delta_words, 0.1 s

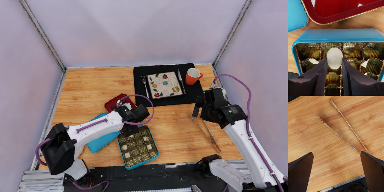R 310 690 343, 21 80 56, 95 -3 -31, 84. L -64 788 289, -10 94 32, 94 -1 34, 25. Camera 874, 1 83 55, 100 -1 0

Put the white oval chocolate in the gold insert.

R right 0 L left 8 down 3 near 6 tipnear 1 tipleft 2 close 12
